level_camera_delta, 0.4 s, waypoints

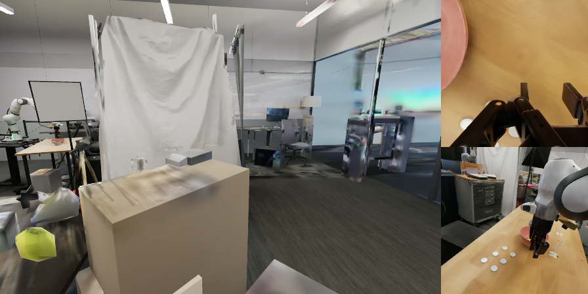R -2593 531 3368, -1 100 2, -83 -2 56, 40. Camera 615, 0 20 98, 100 0 0

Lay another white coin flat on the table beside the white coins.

R389532610497484498506
